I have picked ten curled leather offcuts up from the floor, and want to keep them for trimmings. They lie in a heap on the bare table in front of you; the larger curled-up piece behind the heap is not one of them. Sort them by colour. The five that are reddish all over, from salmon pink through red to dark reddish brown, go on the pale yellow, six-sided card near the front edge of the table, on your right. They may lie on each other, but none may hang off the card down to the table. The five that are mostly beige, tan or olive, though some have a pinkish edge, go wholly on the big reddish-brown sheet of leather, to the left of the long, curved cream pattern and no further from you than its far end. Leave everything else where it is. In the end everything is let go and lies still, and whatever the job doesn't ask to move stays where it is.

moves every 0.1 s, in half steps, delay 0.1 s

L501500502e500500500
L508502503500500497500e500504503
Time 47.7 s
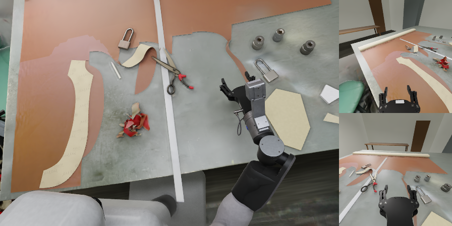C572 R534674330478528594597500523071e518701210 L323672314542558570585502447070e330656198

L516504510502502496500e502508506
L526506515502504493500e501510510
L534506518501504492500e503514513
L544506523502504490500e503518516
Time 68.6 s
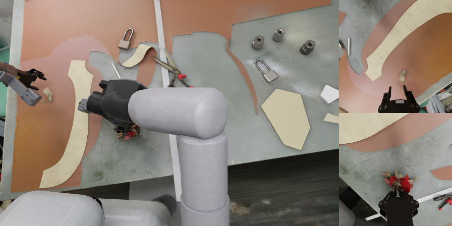C572 R440703299500600501539499592005e502593275 L347692343501598519432514428043e333614252

R500478500
R503472500
R507466499
R528458502500490500496
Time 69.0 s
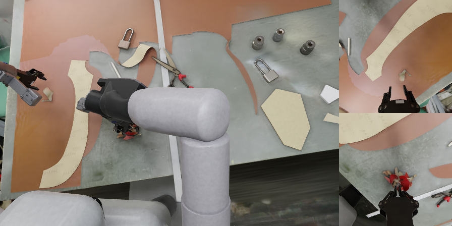C572 R440699299501600501539499592005e504591273 L347692343501598519432514428043e333614252

R549452505500478500496
R568444505498472501496e576476475
R576442503498470504496e574462458
R587440510501468502496
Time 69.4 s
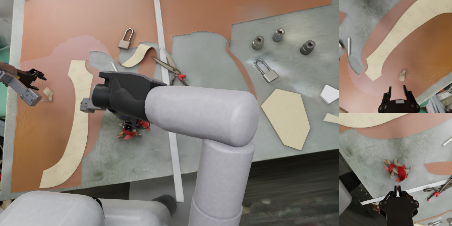C572 R451690300501600500522500598005e515589270 L347692343501598519432514428043e333614252

R590440510500468500496
R555460506500482500496
R520482504
R502496499
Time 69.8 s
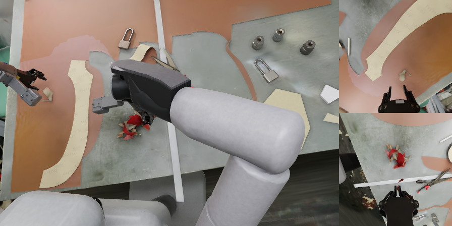C572 R464681301501600500504500600005e525582262 L347692343501598519432514428043e333614252

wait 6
R527504504503496500496
R555508509504490499496
R570510508504490499496
R570508508506490498496
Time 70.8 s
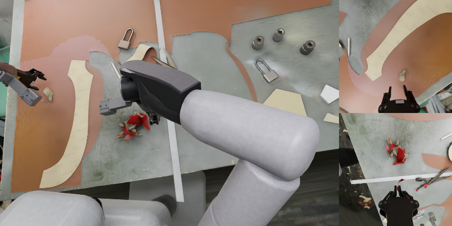C572 R471682302501600503499497600005e530582259 L347692343501598519432514428043e333614252

R570508508506490498496e564526482
R569510510503490497496e569536486
R563512507501492502496
R563512507503490500496
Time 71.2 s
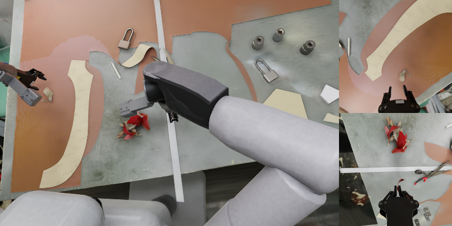C572 R485684305503600507491493599005e541586255 L347692343501598519432514428043e333614252

R569510507506490498496
R569510507506490498496e566546473
R568510505504490499496e570558472
R561514503503492503496
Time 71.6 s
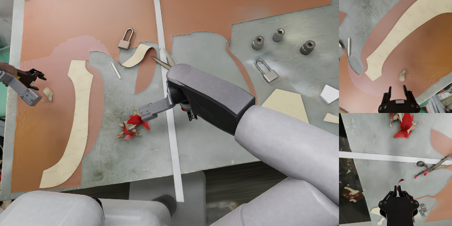C572 R500686307505599511482490598005e551590249 L347692343501598519432514428043e333614252

R564512504503490500496
R569510504504490499496e550546460
R568508505504490499496e554558459
R562512502504492502496
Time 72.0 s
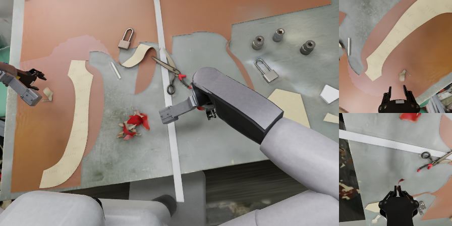C572 R513688308505599515474487596005e561599242 L347692343501598519432514428043e333614252

R565512502506492500496
R568512503504490499496
R568510503504490499496e538566452
R571510503506492500496e537576450
